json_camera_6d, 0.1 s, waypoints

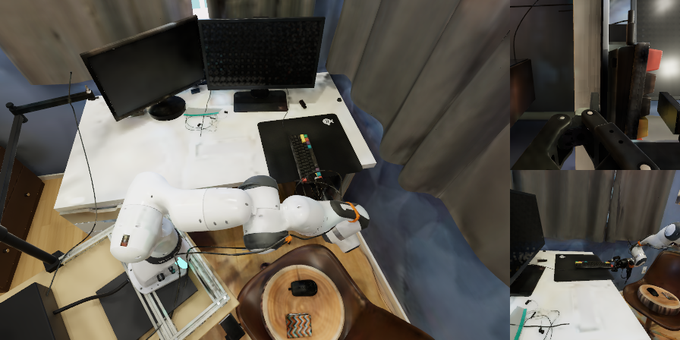R 262 42 1221, -33 -77 55, -1 -58 -81, 60. Camera 1039, 0 -58 -81
{"arm": {"position": [0.262, 0.042, 1.221], "rotation": [-0.944, 0.271, -0.188, -0.005, -0.584, -0.812], "gripper": 0.060}}

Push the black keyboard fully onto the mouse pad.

{"arm": {"position": [0.260, 0.043, 1.220], "rotation": [-0.945, 0.267, -0.190, -0.004, -0.588, -0.809], "gripper": 0.060}}
